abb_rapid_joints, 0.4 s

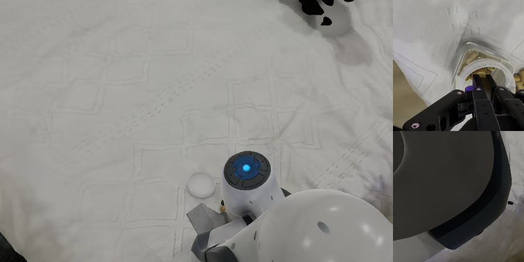R joints 26 34 -31 -129 17 160 82, 533 -111 96, 2 -19 -98, 99 -16 5, 9. Camera 268 243 1011, 49 -37 -79, -61 -80 0
MoveAbsJ [25.6,34.4,-31.3,-129.0,16.7,159.6,82.3], vmax, fine, tool0;
g_MoveTo 9.0;

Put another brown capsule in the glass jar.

MoveAbsJ [24.9,34.9,-30.6,-128.7,18.1,160.1,80.5], vmax, fine, tool0;
g_MoveTo 0.0;
